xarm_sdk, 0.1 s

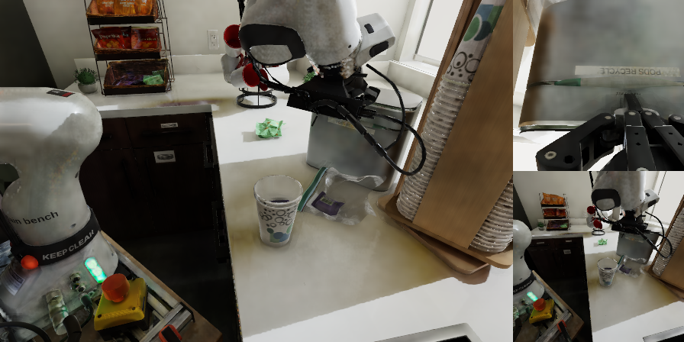R 531 -341 203, 71 -5 -71, 6 100 -1, 0. Camera -80 -517 419, 68 49 -55, 59 -81 0
arm.set_servo_cartesian([531.1, -341.1, 202.8, -179.4, 45.0, 176.9])
arm.set_gripper_position(0)

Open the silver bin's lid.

arm.set_servo_cartesian([531.8, -340.7, 215.4, -179.9, 45.2, 176.6])
arm.set_gripper_position(1)
